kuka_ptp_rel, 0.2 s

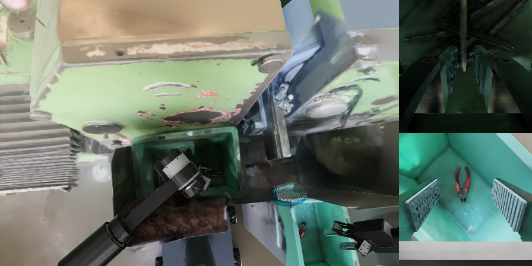R joints -17 -21 -112 107 90 -136, 183 -478 239, -28 30 -91, 71 70 1, 62. L joints 8 103 -40 99 -79 -21, 465 -6 202, 11 -6 -99, 54 84 1, 19. Camera 459 26 1037, 18 -6 -98, -8 -100 5

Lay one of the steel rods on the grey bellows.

R: GRIP(63.1)
L: PTP_REL {A1 0.22, A2 -0.20, A3 -0.19, A4 0.18, A5 0.13, A6 0.00}
L: GRIP(20.6)
